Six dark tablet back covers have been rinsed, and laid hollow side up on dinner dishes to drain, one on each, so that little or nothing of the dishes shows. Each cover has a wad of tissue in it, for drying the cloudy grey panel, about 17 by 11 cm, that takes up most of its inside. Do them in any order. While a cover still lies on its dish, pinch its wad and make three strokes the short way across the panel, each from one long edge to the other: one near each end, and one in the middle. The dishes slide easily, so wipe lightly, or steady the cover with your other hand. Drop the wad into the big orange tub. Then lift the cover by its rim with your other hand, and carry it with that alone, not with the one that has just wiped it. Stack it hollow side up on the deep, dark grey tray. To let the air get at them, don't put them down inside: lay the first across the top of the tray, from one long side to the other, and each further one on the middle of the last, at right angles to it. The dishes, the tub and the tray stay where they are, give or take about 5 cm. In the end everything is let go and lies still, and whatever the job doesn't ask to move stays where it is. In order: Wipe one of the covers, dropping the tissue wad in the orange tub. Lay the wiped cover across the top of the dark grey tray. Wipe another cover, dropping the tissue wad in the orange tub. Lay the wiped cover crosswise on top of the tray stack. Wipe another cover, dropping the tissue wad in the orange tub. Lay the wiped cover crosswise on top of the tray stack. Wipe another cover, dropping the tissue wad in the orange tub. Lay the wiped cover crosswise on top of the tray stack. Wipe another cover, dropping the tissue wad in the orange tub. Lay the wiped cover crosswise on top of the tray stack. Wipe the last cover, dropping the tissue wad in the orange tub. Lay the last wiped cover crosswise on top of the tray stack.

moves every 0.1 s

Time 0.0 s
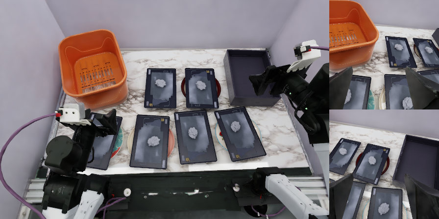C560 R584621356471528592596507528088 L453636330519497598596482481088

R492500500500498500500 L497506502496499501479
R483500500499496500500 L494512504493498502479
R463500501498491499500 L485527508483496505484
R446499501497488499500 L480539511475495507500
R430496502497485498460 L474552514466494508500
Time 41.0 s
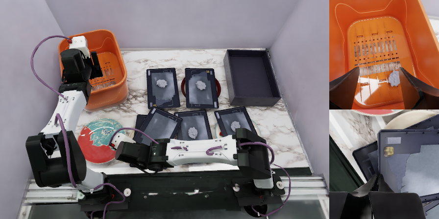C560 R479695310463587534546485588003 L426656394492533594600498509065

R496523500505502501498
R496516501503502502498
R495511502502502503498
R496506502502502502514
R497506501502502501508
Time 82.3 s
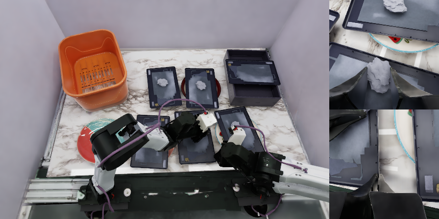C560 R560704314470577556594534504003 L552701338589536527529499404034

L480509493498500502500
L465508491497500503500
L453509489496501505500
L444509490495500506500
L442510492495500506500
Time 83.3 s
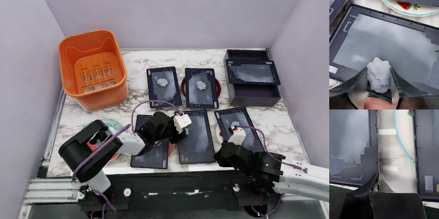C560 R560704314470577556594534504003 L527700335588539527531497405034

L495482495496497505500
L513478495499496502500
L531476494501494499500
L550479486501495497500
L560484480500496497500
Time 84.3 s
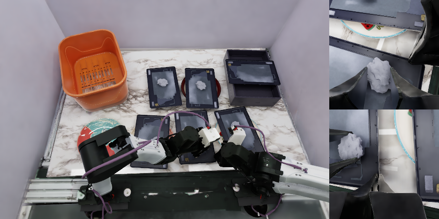C560 R560704314470577556594534504003 L550700322587542525528497404034

L513502504501497494500
L511501504501497495500
L507506502500498497500
L499506500
L492507498
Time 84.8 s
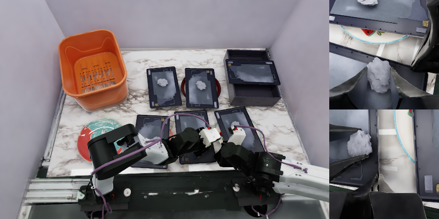C560 R560704314470577556594534504003 L553701323589537526529498404034

L477507496498499501500
L466507493498500502500
L452507492497500504500
L444508492497500506500
L446509493497499507500
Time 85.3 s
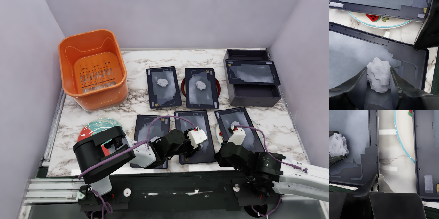C560 R560704314470577556594534504003 L540700321590534526529497404034

L450510494497499507500
L461508494496499508500
L470506494495499509500
L480497494495499508500
L487487494495500507500
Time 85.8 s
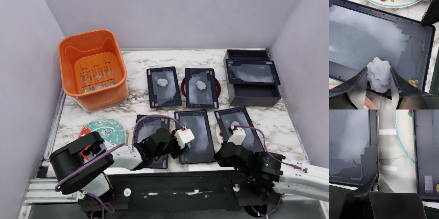C560 R560704314470577556594534504003 L528700321588540527531497405034

L494481497498500503500
L501477501501500499500
L505482503
L505486503
L505487503
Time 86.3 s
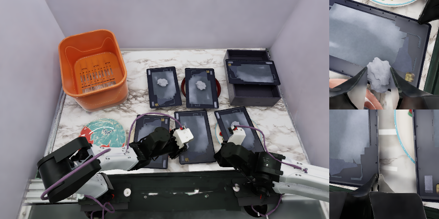C560 R560704314470577556594534504003 L527697320587542527531496405034

L505486503
L505486504
L505486504
L505486503
L504490502
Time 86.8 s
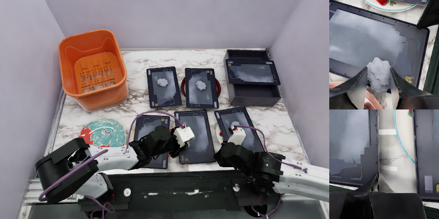C560 R560704314470577556594534504003 L528694320588540527531497405034

L501496501
hold
L500502499
L500502500
hold
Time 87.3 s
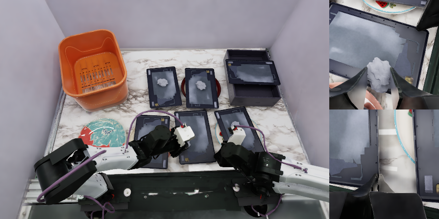C560 R560704314470577556594534504003 L528694321588540527531497405034

hold
L500495500
L500489500
R500500500500500500516 L494474505500498500500
R500500500500500500516 L487460511500495499500
R500497499500500500514 L470448523500489499500
R502495499 L455445534499483501500
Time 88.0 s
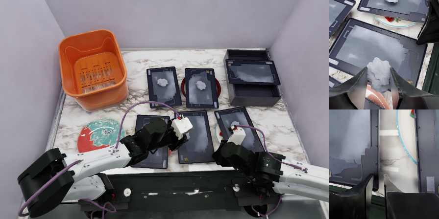C560 R559703314469576557593535504018 L525678326587534535537498407034

R503487501 L438450542497478503500
R503480503500501499500 L430456545495476504500
R501478516503501501500 L425468547493474505500
R499479529507502503500 L425477546493475504500
R498486544510502504500 L427491546493475503500
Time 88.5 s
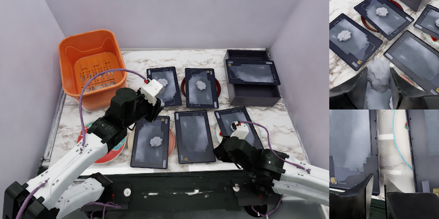C560 R561699320470574561593538499018 L498656349569532565569499427034

R492488552513500506500 L429500546494476502500
R489494550513498506500 L431506548495476501500
R487499544513496505500 L433509551496476500500
R485500530511494505500 L433507553498475500500
R486501520509494505500 L433502556501475499500
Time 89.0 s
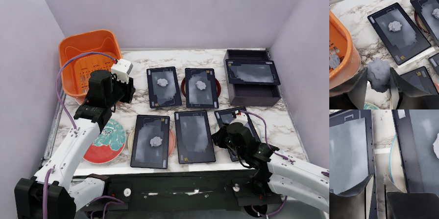C560 R561702335471566569591542498018 L469658369542538582590497456034

R488501511507494504500 L432495559504474498500
R491503507505495503500 L430492561506472498500
R494504504504496501500 L434491557506473498500
R496504503503497500500 L438491553506474498500
R497503502502497500500 L451492541505479498531
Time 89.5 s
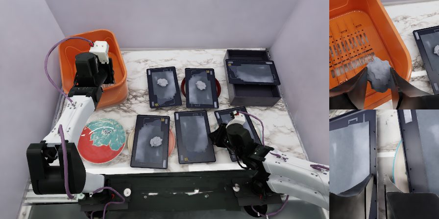C560 R559704337468562572589545501018 L445658391514537592599498486038

R498503501502497499500 L461492532505482499531
R499503500501497499500 L476494519504488499525
R499503499500497498500 L486495511504493499500
R500503499500497498500 L491497506503495498500
R500503499500497498500 L493498505502496498500
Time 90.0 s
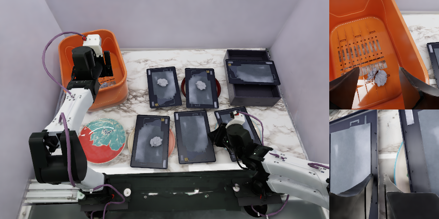C560 R558704338467560573589546502018 L439656396504535594600499496065

R500503498499497497500 L494499505502497498500
R500503498499498498500 L494499505502497498500
R500503498 L495499504502498499500
R500503498 L497500503
R501503498 L499499502
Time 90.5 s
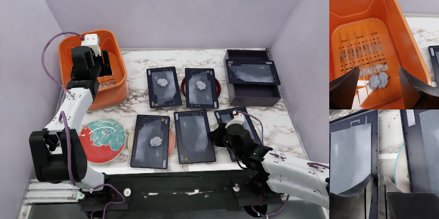C560 R558704338466560573589545504018 L437656397503533594600498498065

R501503498
R501503498
R502503498
R502502499
R502502499499500498482
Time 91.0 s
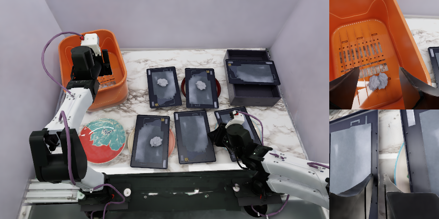C560 R558704338466560572589546504015 L437656398502533595600498498065

R501502498499500498482
R502503498499500498489
R503504498499500498491
R504504499499501498491
R503504498499500498491
R503499498
R503494498
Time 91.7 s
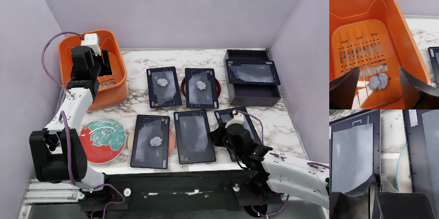C560 R557704338465560572589546505010 L437656398502533595600498498065

R502481499
R502472499
R499461502501500500494
R495452505503501503500
R491450509505501506500
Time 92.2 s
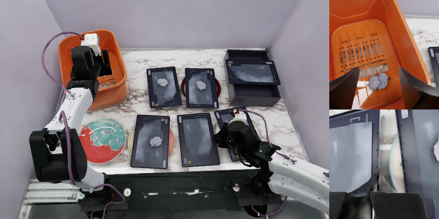C560 R561700334471570566593536502004 L437656398502533595600498498065

R489450513508502509500
R486454516510502512496
R483457519512503513496
R482459521512503514496
R480459521513502515496
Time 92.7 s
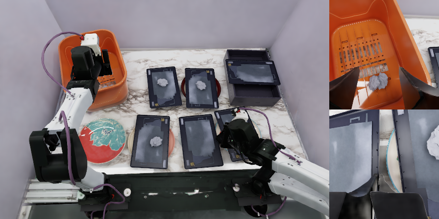C560 R563698332474573563594533501004 L437656398502533595600498498065

R481459522513503515496
R480459522513502515496
R480460522513502515496
R481464520512502514496
R484471517511502512496
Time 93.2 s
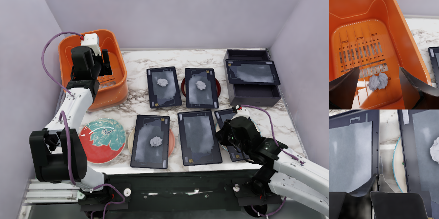C560 R561693334471569566593537503004 L437656398502533595600498498065

R487479513508502510496
R490485511507502508496
R492487509506501506496
R493490508505501505496
R495493505503500503496
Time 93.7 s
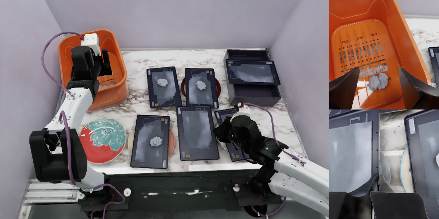C560 R559689337468563571590543503004 L437656398502533595600498498065

R497496503
hold
hold
hold
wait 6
R500502499
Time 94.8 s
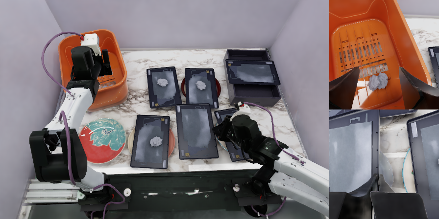C560 R558688338467562572590544503004 L437656398502533594600498498065

R500496498
R500490498
R504475507
R507465514
R516455532
R522454546498500497496
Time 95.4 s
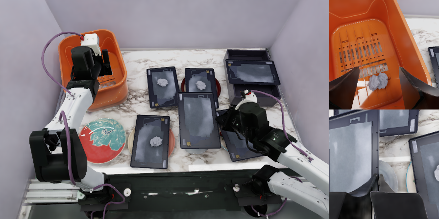C560 R561674346468558575589546501004 L437656398502533594600498498065

R530461557496498496496
R533467561495495496496
R535481560495492497496
R536491559495491497496
R538501555496490498496
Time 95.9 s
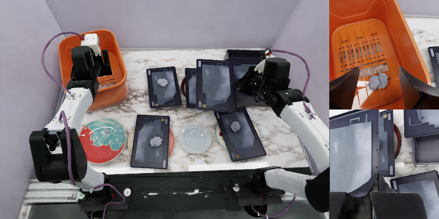C560 R577660373477560576590544493004 L437656398502533594600498498065

R541505553496491499496
R545504550497491500496
R548501549498492500496
R552500545498492501496
R555501541497492501496
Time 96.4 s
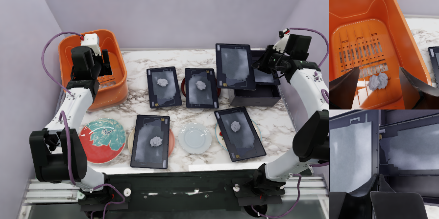C560 R604660401480562576591541491004 L437656398502533594600498498065

R557508534496492502496
R558514529495492502496
R550523520494492503496
R542530513494492504496
R523528502494492505496
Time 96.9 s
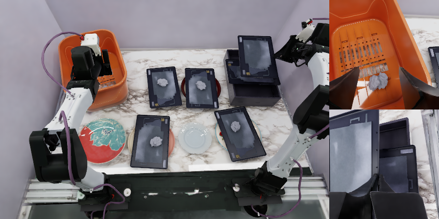C560 R633664417483563576592538489004 L437656398502533594600498498065

R506521496494491506496
R492511491495491506496
R486501491497491506496
R484499489498492506496
R483501489497493506496
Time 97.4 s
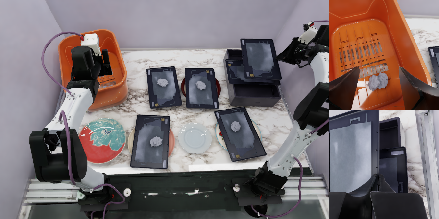C560 R636668418481564575592538490004 L437656398502533594600498498065

R484503489497493506496
R484503489497493505496
R486503489497494505496
R488502491497496504496
R492502493498497503496
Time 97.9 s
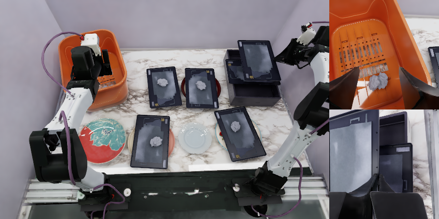C560 R634669417476564572591541494004 L437656398502533594600498498065

R495501495
R498500496
R499500498
R499499498
R500498499
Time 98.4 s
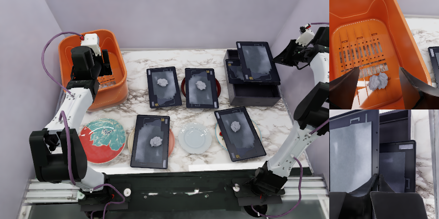C560 R633670416473565571590543495004 L437656398502533594600498498065

R501497499
R501496499
R500496500
R500496500
R501497500
R501498500
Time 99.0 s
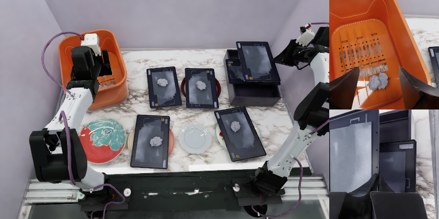C560 R632669415473565571590542495004 L437656398502533594600498498065

hold
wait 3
R502505501
R502509501
R503518502500501500496
R504525503
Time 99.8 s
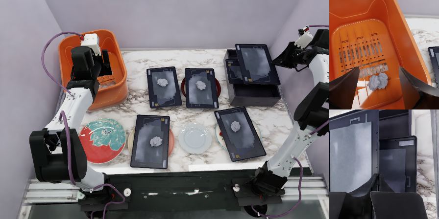C560 R632673414473566570590543494004 L437656398502533594600498498065

R505530505502501500496
R507532506503502501496
R507529508503502500496
R508526509504502500496
R508520509503502500496
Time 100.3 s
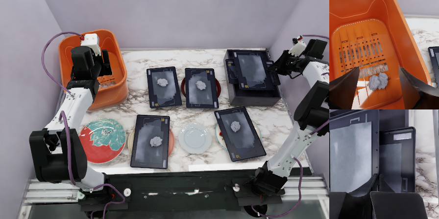C560 R632682414473566570590543494004 L437656398502533594600498498065

R507518509503501501496
R507516507
R506516506
R505517505
R504517504499501503496
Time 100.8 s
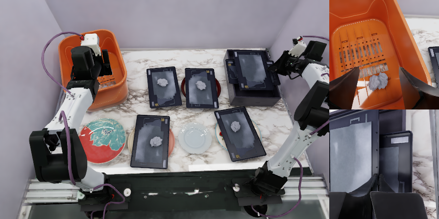C560 R633683415474564573591542495004 L437656398502533594600498498065

R503516504498501503514
R503517503498501503509
R503517503498501503507
R505520501496502501500
R506522499495502500500
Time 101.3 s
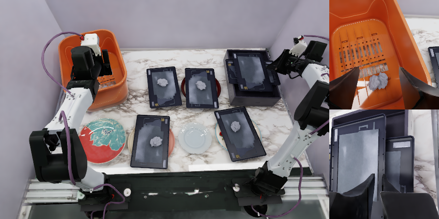C560 R633683416472561574590544497013 L437656398502533594600498498065

R505520498495502500500
R503512498496501499500
R503503498
R502499498
R502499499
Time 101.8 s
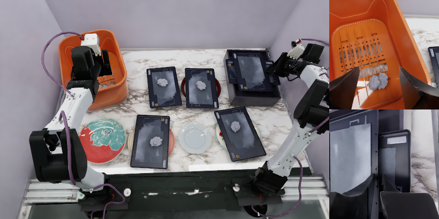C560 R633688416472563572589545495013 L437656398502533594600498498065

R502498499
R502498499
R501499499
hold
hold
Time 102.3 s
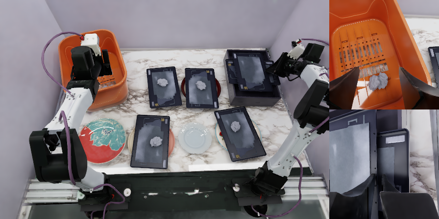C560 R633688416473564572589545494013 L437656398502533594600498498065

hold
R500494500 L508500497499501500500
R500489500 L517500494498502500500
R499479500 L539501487496506499500
R499469501 L557500480495509499500
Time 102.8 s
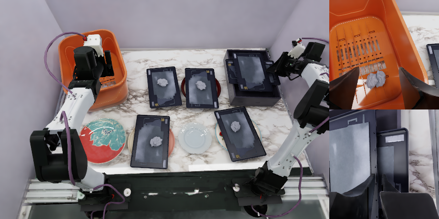C560 R634686415473566570590544493013 L442657397505536593600498495065

R498467501503500500506 L578497471494513499500
R498468500503500500506 L586495464494514499500
R494477491501498501505 L589498460492514500500
R492479484500497501500 L588503459490513500500
R486480466498494502500 L587506460489512501500
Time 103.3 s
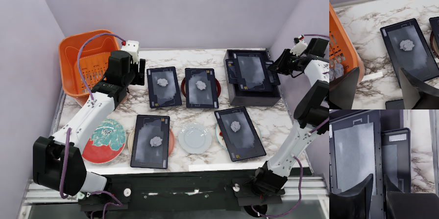C560 R633682414473568568590544492018 L479657384527543586596497471065

R480481450496491503500 L585501462490511501500
R472487430492487504500 L585498466491511502500
R466492418489484506500 L585503467490511503500
R462498411487482507500 L585510466489511504500
R459501407485481508500 L584514464489511504500
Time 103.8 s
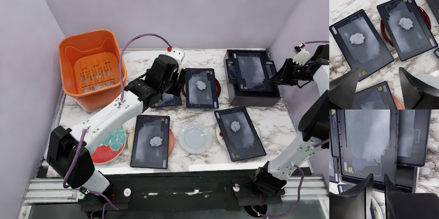C560 R627678389465575556590543497018 L516655371544551573587495451065

R458509405484480508500 L584523464490511505500
R457516405484480508500 L584532465491511505500
R457527407484480508500 L585545465491511506500
R459534411485481508500 L586553465491511506500
R465533425488484508500 L586555466492512506500
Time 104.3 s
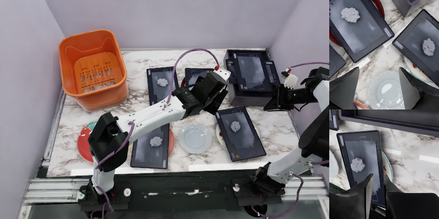C560 R614686357453583530588548506018 L553670356554562557575495434065

R471530439491487507500 L585554467493512505500
R480519461495491505500 L576546470495511504500
R486510477498495504500 L568540472495510503500
R491504488500497503500 L546527478496507502500
R492502491499499503500 L528516483496505502500
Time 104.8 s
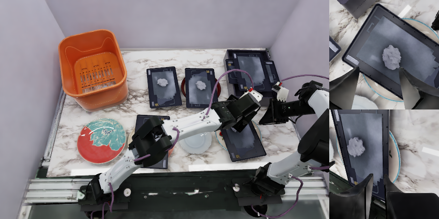C560 R610692347449583522586550513018 L581688347558568545565495424065

R492502491499500504500 L510506488497502502500
R492502491498500504500 L504500492
R492502491498500504500 L501499494
R492501492499500504500 L501502494
R494499495499501503500 L501503494
